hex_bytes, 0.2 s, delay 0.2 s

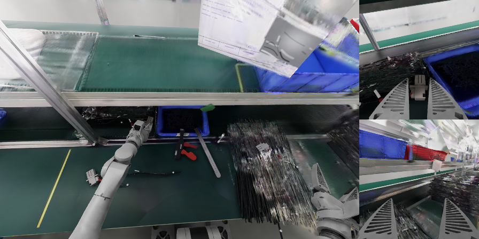R 641 537 135, 66 14 74, 75 0 -67, 119. L -168 735 505, 11 45 89, 97 15 -19, 48. Camera 830, 5 81 59, 100 -6 0

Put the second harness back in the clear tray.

80080080080080080002681180A76C800800800961
